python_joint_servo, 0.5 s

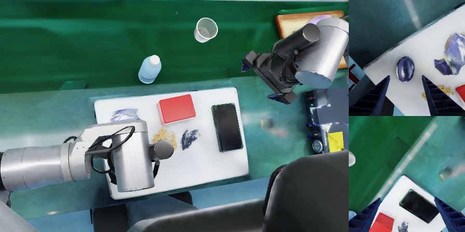R joints -59 -74 54 -117 -74 86 19, 340 -275 135, 11 -14 -98, -77 -64 0, 103. L joints -42 47 -64 -136 49 96 -64, 174 110 46, 0 0 -100, 90 -44 0, 64. Camera 168 185 850, 13 -27 -95, -13 -96 26
right.servo_j([-1.035, -1.286, 0.947, -2.043, -1.292, 1.508, 0.326])
right.gripper.move(0.103)
left.servo_j([-0.733, 0.824, -1.120, -2.380, 0.857, 1.675, -1.110])
left.gripper.move(0.064)

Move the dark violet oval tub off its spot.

left.servo_j([-0.733, 0.799, -1.178, -2.327, 0.817, 1.632, -1.046])
